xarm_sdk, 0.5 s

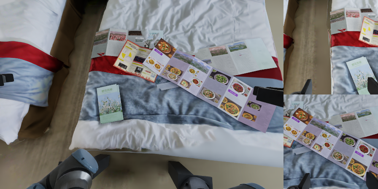R 380 -359 430, 48 -1 -88, 2 -100 2, 88. L 374 360 428, 49 -1 -87, -1 -100 1, 88. Camera 256 -61 738, 29 6 -96, 8 -100 -4
right.set_servo_cartesian([379.8, -359.1, 430.2, 178.8, -28.5, 1.8])
right.set_gripper_position(850)
left.set_servo_cartesian([373.6, 360.0, 428.1, 179.6, -29.4, -0.2])
left.set_gripper_position(850)

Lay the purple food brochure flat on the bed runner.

left.set_servo_cartesian([410.2, 317.0, 391.2, 179.4, -27.4, -3.3])
